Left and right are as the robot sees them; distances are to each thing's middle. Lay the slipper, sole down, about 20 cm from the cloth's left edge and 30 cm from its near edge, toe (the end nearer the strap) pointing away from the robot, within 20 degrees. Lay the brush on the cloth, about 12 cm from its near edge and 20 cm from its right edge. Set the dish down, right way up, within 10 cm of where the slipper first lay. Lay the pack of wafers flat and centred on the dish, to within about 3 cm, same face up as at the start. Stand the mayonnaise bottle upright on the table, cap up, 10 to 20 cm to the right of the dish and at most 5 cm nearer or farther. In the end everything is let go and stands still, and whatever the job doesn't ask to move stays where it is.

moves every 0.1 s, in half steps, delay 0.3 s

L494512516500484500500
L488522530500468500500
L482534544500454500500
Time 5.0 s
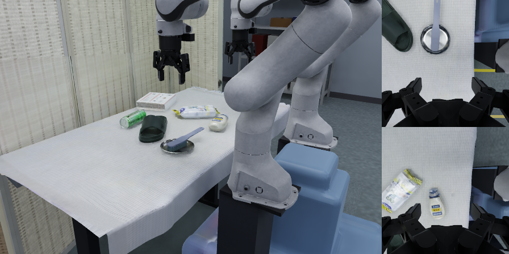C522 R555576621503600497581496441085e647488552 L480573522502600499579498439085e573488451

L477542554500448500500
L475548560500444498500
L473548562500444498500
L471546562500442496500
L471542562500442496500
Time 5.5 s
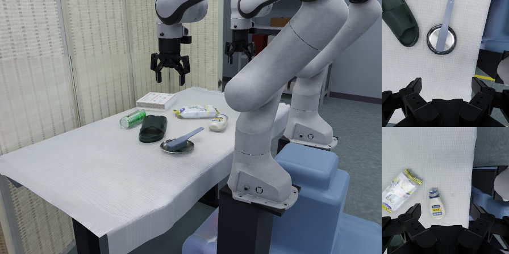C522 R555576621503600497581496441085e647488552 L478576526500600499590500457085e571486454

L469542564500442496500
L469542564502442498500
L471542566502442498500
L471544564502442498500
L471544564502442498500
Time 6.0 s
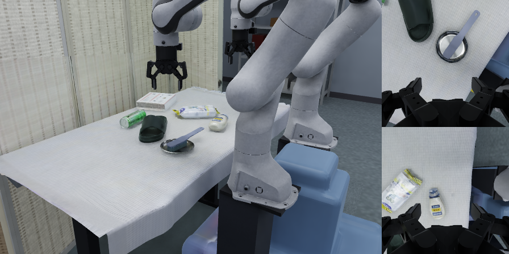C522 R555576621503600497581496441085e647488552 L475584535500600499599500490085e564482463

L471544564502442498500
L471544566502442496500
L471544566502442496500
L471544566502442496500
L469546566502442498500
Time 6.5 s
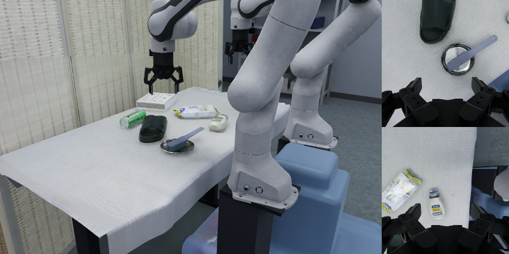C522 R555576621503600497581496441085e647488552 L470591545500600499596501528085e554480473

L469546566502444498500
L469546564502444498500
L467546564500444500500
L465546562498444500500
L465548562498444500500
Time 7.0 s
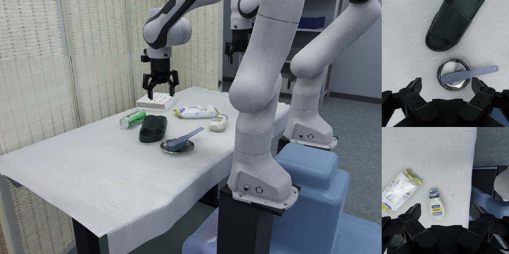C522 R555576621503600497581496441085e647488552 L467598555501600501581499559085e543480480

L465548562500444500500
L463548562500444500500
L463548564500444502500
L465548564500446502500
L467548566500446502500
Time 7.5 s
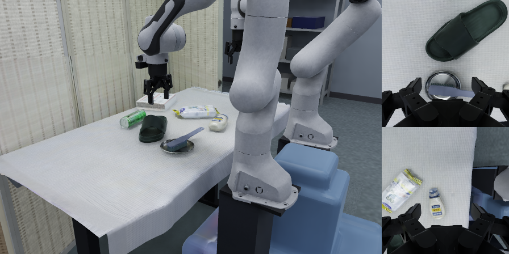C522 R555576621503600497581496441085e647488552 L463605563501600501555499583085e532482487

L477536554500462500500
L479534552500464500500
L479532548500466500500
L478530544500466502500
L480524534500476502500
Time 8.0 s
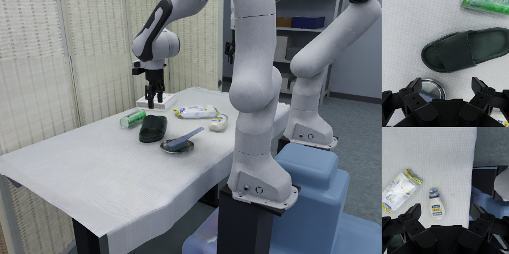C522 R555576621503600497581496441085e647488552 L460611571501600501528499596085e523486492

L480524532500478502500
L480522528500480504500
L480520528498482504500
L482520528498482504500
L484520528500482502500
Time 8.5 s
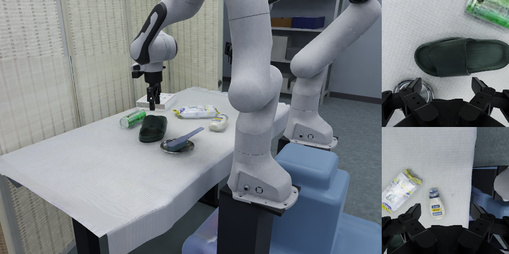C522 R555576621503600497581496441085e647488552 L458614576501600501512499599085e518488495

L484520528500482502500
L484518522500486502500
L486514518500492504500
L486510516
L488508512
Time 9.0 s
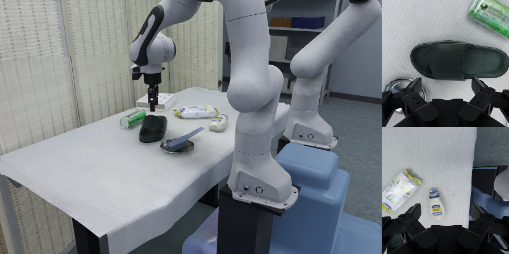C522 R555576621503600497581496441085e647488552 L457616578501600501502499600085e515490497

L488508512
L490508512
L492508510
L494506508
L496504504
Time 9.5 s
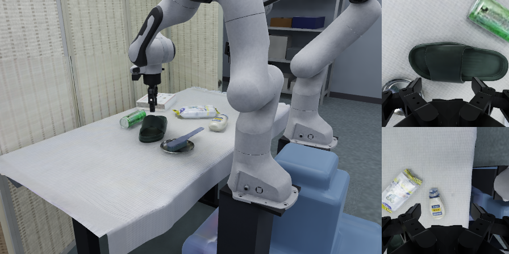C522 R555576621503600497581496441085e647488552 L456617579500600501500499600085e515490498

hold
hold
hold
L502496498
L502496498
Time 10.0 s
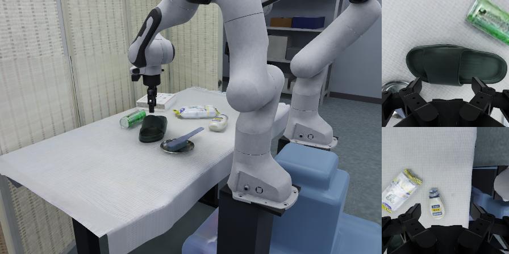C522 R555576621503600497581496441085e647488552 L455618581500600500500500600085e513492499

L502498498
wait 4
L504520498
L504544496
L504562496
L504576496
L504568496
L502554494
L502536478504498498500
L500522462508498500500
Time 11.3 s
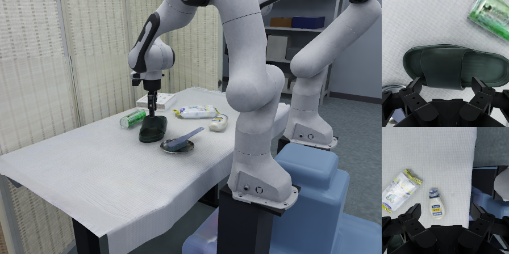C522 R555576621503600497581496441085e647488552 L455625580499600500500500600085e511493501

L500516464516498500500
L502514468524500498500
L506510474528500498500
L510508480532502498500
L512508486532502498500
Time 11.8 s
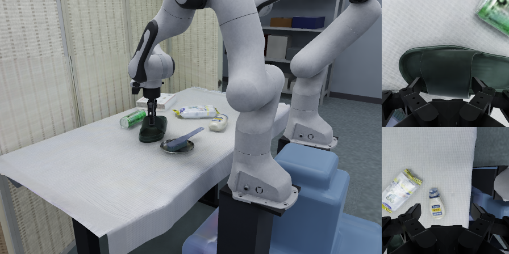C522 R555576621503600497581496441085e647488552 L454632578499600506499494600085e508495501

L514510490534502498500
L512506490524502498500
L510506490514502498500
L508504492508502498500
L508504496506502498500
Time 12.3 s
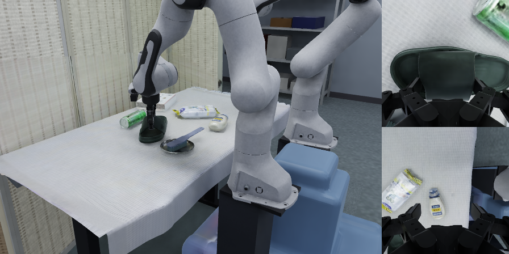C522 R555576621503600497581496441085e647488552 L455633577499597525499475597085e506494497

L508504498504502498460
L506504496504502498460
L506504496502502498460
L506506496502500498460
L506506496500500498460
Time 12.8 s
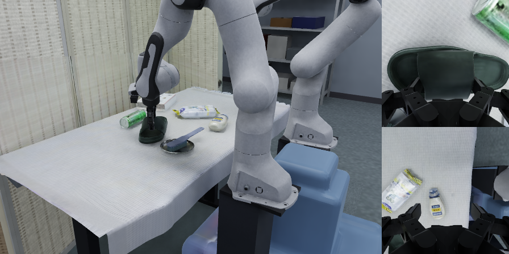C522 R555576621503600497581496441085e647488552 L455633576499596527499473596079e505494495

L506506498500500498460
L504506498500500498460
L504506498
L504506498
L504506498
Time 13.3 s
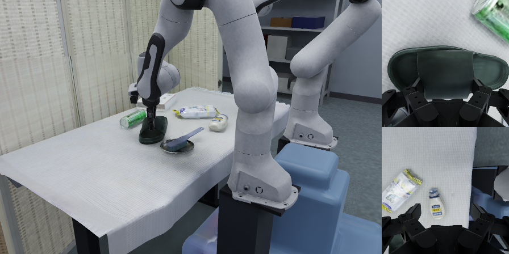C522 R555576621503600497581496441085e647488552 L455633576499596528500472596078e505494495

L502504500
L502504500
L502504500
L502490498492500500490
L502474498486500500490
L502444498486500500490
L500416498488500500490
L494388498492498502490
L486368500496496504490
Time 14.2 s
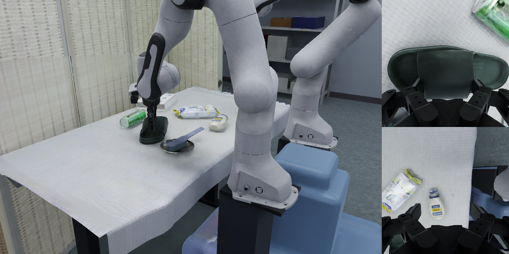C522 R555576621503600497581496441085e647488552 L456633576501596526500474596077e507493495

L486386504498496506490
L488412504498498506490
L492440502
L492460502
L492468502
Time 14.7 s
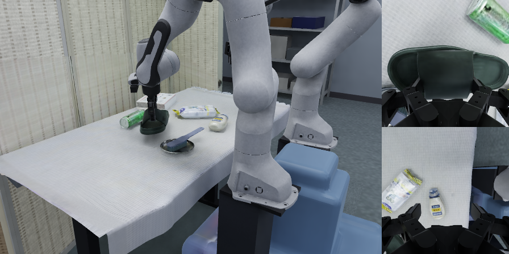C522 R555576621503600497581496441085e647488552 L457621575501597523499477597077e514489493

L492468504
L492468504
L492472504
L494482502
L498492502
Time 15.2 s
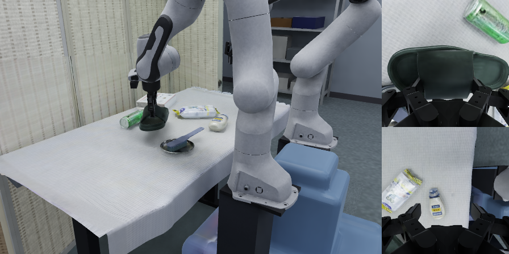C522 R555576621503600497581496441085e647488552 L456618575500597523500477597077e517487492

hold
L500506502
L500508500
L498508500
L498508500
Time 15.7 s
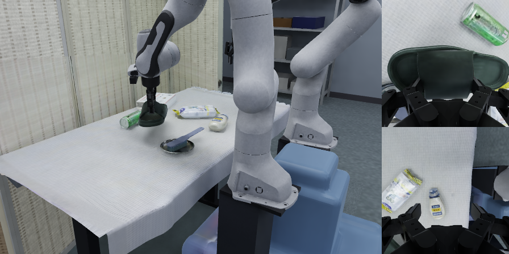C522 R555576621503600497581496441085e647488552 L456614576499597523499477597077e520486491

L500506500
L500506502
L500504502
hold
hold
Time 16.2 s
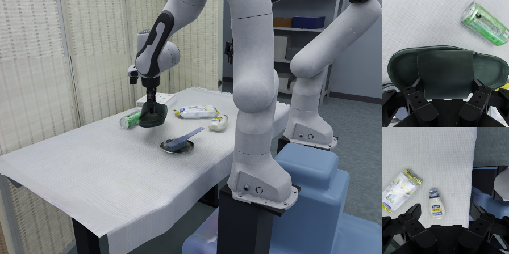C522 R555576621503600497581496441085e647488552 L456615575500597522499478597077e519486491

L496500502
L496498502
L496498502
L496498502
L496500502
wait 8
R482512480 L490498486500512500490
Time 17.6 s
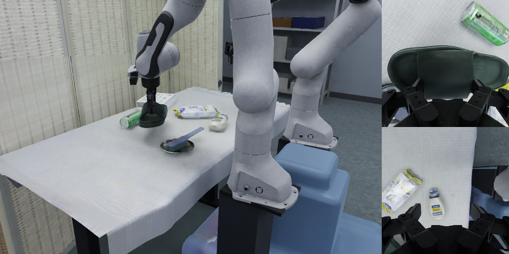C522 R555576621503600497581496441085e647488552 L456615576500597523499477597077e519487491

R462524460 L480498472500522500490
R445536439500502500500 L472498460500532500490
R433546427500504502500 L471498450500534498490
R429554425 L473498448500536494490
R431554427500506502500 L477498450500536494490
R433554429500506502500 L478496454502538492490
R433554429500508502500 L478496456502538492490
